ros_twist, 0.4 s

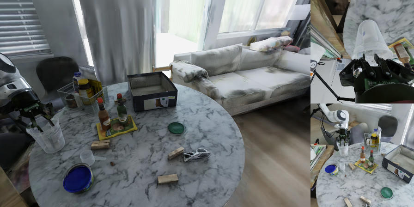R 334 88 124, 1 -66 -75, 100 1 1, 41. Camera 216 -545 561, 67 48 -56, 58 -82 0

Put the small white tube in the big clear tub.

twist: {linear: {x: -0.001, y: 0.014, z: 0.111}, angular: {x: 0.00, y: 0.00, z: 0.00}}
gripper: {position: 0.041}
